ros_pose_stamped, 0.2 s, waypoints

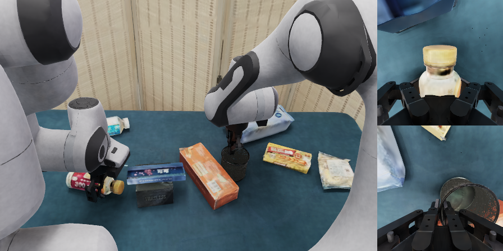R 520 -123 68, 0 0 -100, -99 -16 0, 5. L 389 270 14, 0 0 -100, -96 27 0, 42. Camera -186 32 774, 76 -1 -65, 0 -100 3
right_pose: {position: {x: 0.5200, y: -0.1234, z: 0.0684}, orientation: {x: -0.762, y: 0.648, z: 0.001, w: 0.000}}
right_gripper: {position: 0.0053}
left_pose: {position: {x: 0.3895, y: 0.2698, z: 0.0142}, orientation: {x: 0.604, y: -0.797, z: -0.002, w: 0.001}}
left_gripper: {position: 0.0421}

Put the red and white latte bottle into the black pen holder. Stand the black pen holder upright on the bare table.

right_pose: {position: {x: 0.5200, y: -0.1234, z: 0.0884}, orientation: {x: -0.763, y: 0.646, z: 0.004, w: 0.002}}
right_gripper: {position: 0.0003}
left_pose: {position: {x: 0.3895, y: 0.2748, z: 0.0392}, orientation: {x: 0.604, y: -0.797, z: -0.002, w: 0.000}}
left_gripper: {position: 0.0023}
